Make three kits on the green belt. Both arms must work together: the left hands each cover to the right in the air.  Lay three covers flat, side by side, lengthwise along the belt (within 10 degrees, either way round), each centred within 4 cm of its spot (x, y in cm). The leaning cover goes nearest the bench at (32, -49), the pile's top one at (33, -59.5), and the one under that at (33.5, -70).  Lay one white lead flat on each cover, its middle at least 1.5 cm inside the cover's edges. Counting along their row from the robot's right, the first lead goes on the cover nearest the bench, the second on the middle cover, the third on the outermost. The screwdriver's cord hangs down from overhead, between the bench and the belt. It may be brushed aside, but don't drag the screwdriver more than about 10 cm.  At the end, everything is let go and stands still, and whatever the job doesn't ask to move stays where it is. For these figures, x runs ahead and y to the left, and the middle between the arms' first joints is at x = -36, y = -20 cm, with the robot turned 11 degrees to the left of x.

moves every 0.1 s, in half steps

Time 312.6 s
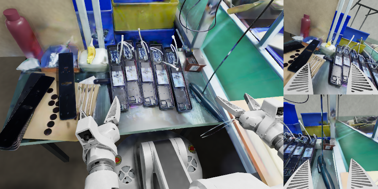C556 R605640346486540590599503514119e607592184 L473634325482536592591470530119e517593169

L484506514496502501477
L465510529493502505477
L446510556491504507491e416618567
L429514571489506508500e382638600
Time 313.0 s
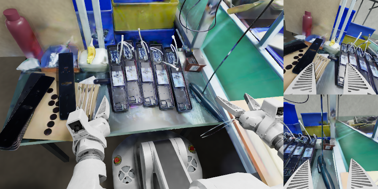C556 R605640346486540590599503514119e607592184 L465637329481541589591474531095e511604175

L425512585486510512500
L419512588486510512500
L414510589486510512500
L410512589486508512500
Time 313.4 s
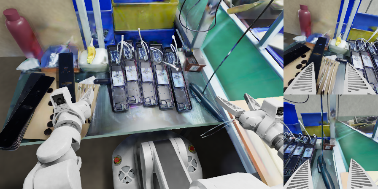C556 R605640346486540590599503514119e607592184 L446644346483552584595486528095e483626204

L411512587486508512500e357496606
L407514582484508514500e352464585
L410526566484506514500
L428534557488504512500
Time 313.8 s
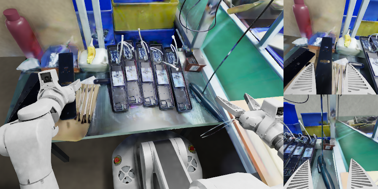C556 R605640346486540590599503514119e607592184 L430650361483560578597496524095e458622220

L449540540492502509500
L465544527495502505500e455464503
L479546515e467470491
L485546504
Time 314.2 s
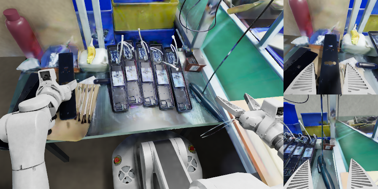C556 R605640346486540590599503514119e607592184 L423659366482562577597500523095e451616222

L496528499
L498510498
hold
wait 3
L501520506497500504500
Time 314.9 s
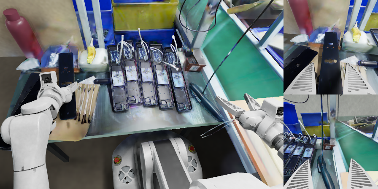C556 R605640346486540590599503514119e607592184 L423662366482562576597500523095e451616221

L502540511497500506500
L497542508
L494540501
Re516500499 L496524499500500500460
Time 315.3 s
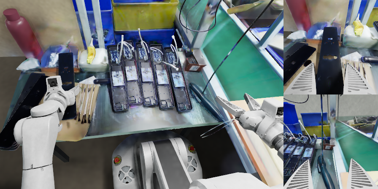C556 R605640346486540590599503514119e608592184 L423670367481562576597502523085e451616222

Re516500499 L498508498500500500460
L500500500500500500460
L500500500500500500460
L500500500500500500460
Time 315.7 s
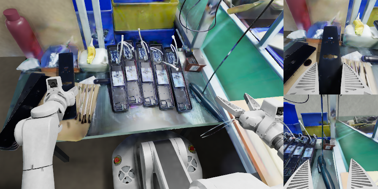C556 R605640346486541590599503514119e609592184 L423671367481562576597502523073e451616222

L500500500500500500460
hold
hold
R492498499500494498485 L500478500
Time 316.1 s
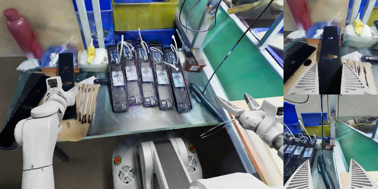C556 R605640346486541590599502515115e610592184 L423670367481562576597503523073e451616221

R486496500501490496485 L500454500
R472494499501482492494 L503428482500504500490e479478491
R464492498502476490500 L508416465500508502490e472464471
R462492500500472488500 L520422442497524506490
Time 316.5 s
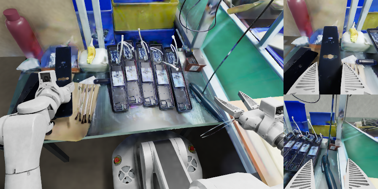C556 R600639345476541588596496528103e616593185 L424656362484562577598503518073e447610218

R460490499500472486500 L536428431495538505490
R455488501502472488500 L547450435493542507490
R458490499502470488500 L554466444494544509490
R460492499500470486500 L553474450494544509490e472398447
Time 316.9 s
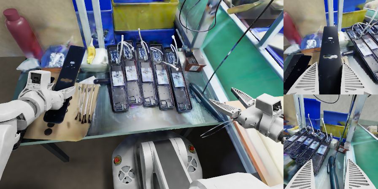C556 R592638345463544582588487547103e627597190 L433644350504564577599508488073e440592205

R458490499500472488500 L552482454494544509490e480410460
R456488499502472488500 L555488458496542510490
R458488499502472488500e567524548 L557488463499542508490
R458490499502470488500e569526558 L560488467499542508490
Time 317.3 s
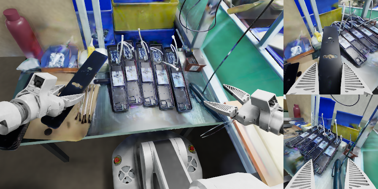C556 R583636344451547574575480563103e639603198 L445640342524566571590513458073e437579199

R458490499502470486500 L562488470500542510490
R460492499502472486500 L567488475502544511490
R460490499502472488500 L570490479503542509490
R459490501502472488500 L574488484505542509490
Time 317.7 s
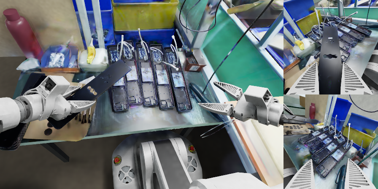C556 R575634343441551563559473577103e651607211 L459638337540567562572519433073e435573201

R463490502502472486500e559518595 L577488486504542511490
R463488502502472486500e560510601 L585492488505542509490
R462490500500470486500 L593494491507544509490
R463490502502470486500 L600494498509544510490
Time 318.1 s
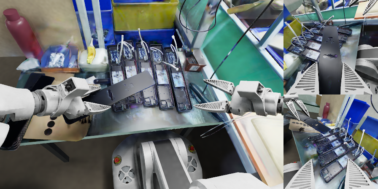C556 R567633342434556550539469587103e661609230 L477638334553569550547525415073e431569207

R466488507505472485500 L607492501511542510490
R463490502502472486500 L618492507511542508490
R463490502502472486500 L627492515511540508490
R465490504502472486500 L630490521511534506490
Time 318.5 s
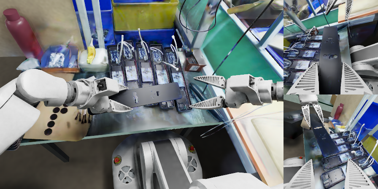C556 R559631341430562536517466592103e668606251 L500638336561569538521533408073e428563222

R465490504502472486500 L632490524510530504490
R470488507504476487500 L623492528508522503490
R472484508506476487500 L616492531507516505490e493498604
R479486505506482491500e513456571 L593472550512508504490e491558580
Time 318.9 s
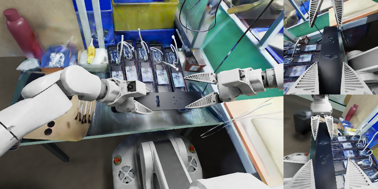C556 R553630341430568524498465593103e672599269 L520643336565570530509532406073e427559238

R486486510505488493500 L590460559514504502490e494594576
R491496505501492496500 L574456555514504502490e496580562
R499494508 L557450546512504500490e498550548
Re496508501 L528450537512502500490e500518526
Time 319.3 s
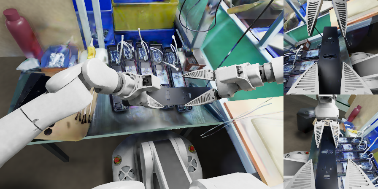C556 R551629342431569522493464593103e673595275 L530639342565569532507536407073e426569245

Re496510499 L505476517506500501490
L502494502
hold
hold
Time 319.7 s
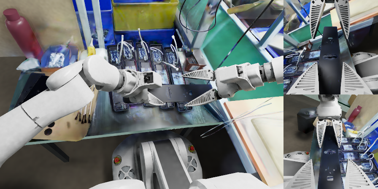C556 R551629341431569522493464593103e672596275 L530638343564569533507538408073e426569246

hold
hold
hold
hold
R491516505
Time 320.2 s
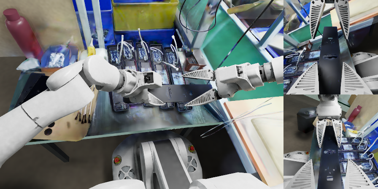C556 R551630341431569521493464593103e672596275 L530638343564569533507538408073e426570246

R482534511
R481532519 Le505534497
R483526519504500503500e486526500 Le505544495
R490512514504500503460e487526494 L507504495
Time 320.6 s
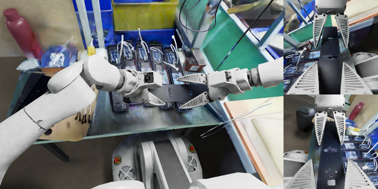C556 R548637344431569522493464593103e671598276 L530637343564569533507538408073e426573246

R491498503501500504460
R495496503502498502460
R498498500500498502460
R498496500500500500460
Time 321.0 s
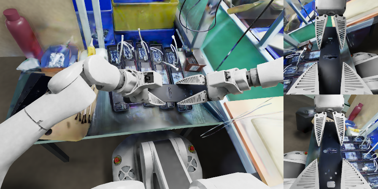C556 R547637344430568522494464593073e670599275 L530637343564569533507538408073e427574246

R498496500500500500460
hold
hold
L500502500500500500528
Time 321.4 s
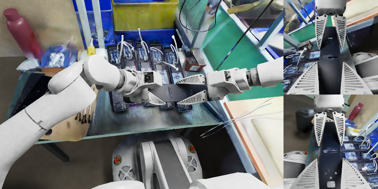C556 R547637344431568522494464593073e670599276 L530637343564569533507538408073e427575246

L500502500500500500528
L500500500500500500525
L498500500500500500505
hold
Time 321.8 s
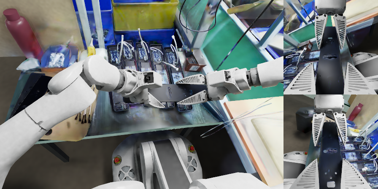C556 R547637344430568522493464593073e670599275 L530637343564569533507538408099e427575245

hold
hold
R515498482499506506490 L495482493
R531494462498512510490 L488464486
R557504424494518513490 L471472477496496497500
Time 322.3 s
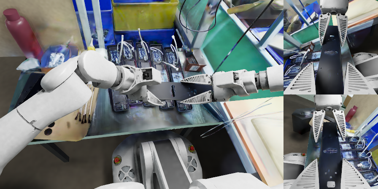C556 R552633342429564528501461592073e670601262 L527631343564568535508540409099e426573242

R578498407491522517490 L453482478492492497500e505524448
R599494403491526519490e449506232 L437502473487486496500e510546439
R609490406491528517490e422472234 L425496486489480492500
R611486419492528513490 L412508483489478492500
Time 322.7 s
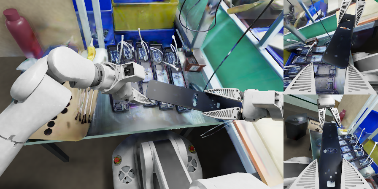C556 R571628327427556539520463591073e660601217 L513627341562568539518536408099e428577230

R614478436494528511490 L405512484487476494500
R618474448498528512490 L405514484487474494500e510502437
R623474457498528510490e411418390 L401512488489474494500e510492439
R627474466499528508490e438416423 L406518480489476492500
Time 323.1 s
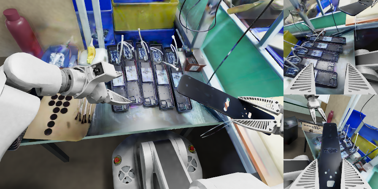C556 R594621318431550552539466585073e641589190 L492627339557569545536529411099e430578218

R629478470499526508490 L408514483491476492500
R631480481499528508490 L403514488491474494491e509484455
R633480494501528506490e488450476 L400514490491474494491e505470460
R631484507499528506490e510452486 L405522484489476494500
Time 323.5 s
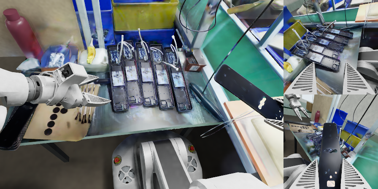C556 R621615316440546565557468575073e636580184 L471629337550570551552523418090e432577209

R629490515497528504490 L405518486491476494500
R622492534497530506490 L401516488493474495500
R619498552497532506490 L396516491493472495500e504472476
R601506573497532506490 L398518491493472495500e499462482
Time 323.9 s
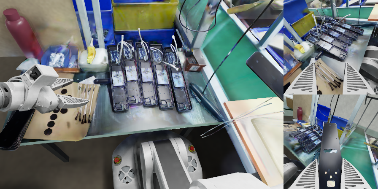C556 R646614325454544577574471561073e642579186 L450631336542570557567518428090e433575205

R589510590495530505490 L405528486491476494500
R564520604493528507490e571510546 L407524489493476495500
R544526615493526507490 L404520492495474495500
R517536618489522506490 L400524494495472495500e496476501
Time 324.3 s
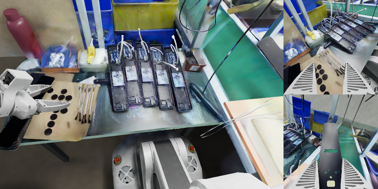C556 R658617344467545583585476546073e653581194 L434635334536572560578513438090e433572204

R503540620489522506490 L395524495495472495500e493472505
R482544619489518504490 L404532490493476495500
R472542619487516504490 L406530495495476495500
R462544617487514506490 L409534499495474493500
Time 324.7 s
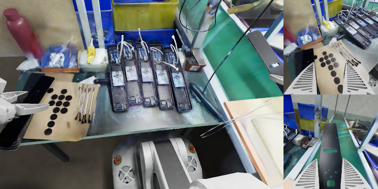C556 R658626368479551583593484533073e668587213 L412641332526573563588508454090e432569206

R457546615487514504490 L409534501497474493500
R453546612487514504490 L412542504497474493500
R449544611485512504490 L416546506499476494500e488494537
R448546607486512502490 L429546511499480496500e490496537
